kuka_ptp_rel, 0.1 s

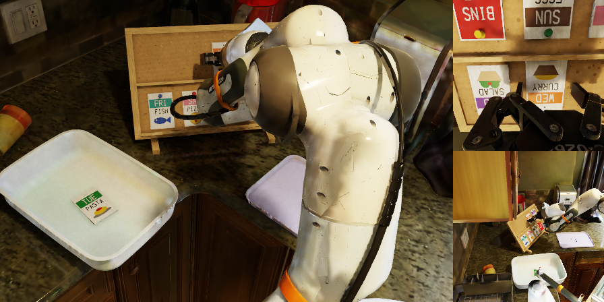R joints 4 26 2 -113 -9 195 6, 787 109 182, 80 15 -58, -17 99 2, 75. Camera -255 192 837, 73 -8 -68, -4 -100 8

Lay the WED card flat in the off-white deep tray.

PTP_REL {A1 -0.08, A2 -0.01, A3 0.07, A4 -0.06, A5 -0.02, A6 0.12, A7 0.04}
GRIP(74.7)
